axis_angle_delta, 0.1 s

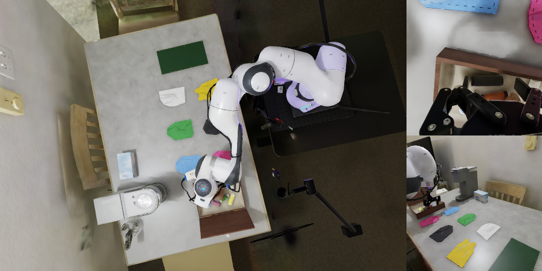R 560 355 25, -10 11 -99, -98 -17 8, 85. Camera 574 223 1414, -2 -10 -99, -97 23 0

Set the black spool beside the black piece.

position: 0.5 0.2 -0.6; rotation: -0.81 -0.48 -0.34 1.4; gripper: 7.4
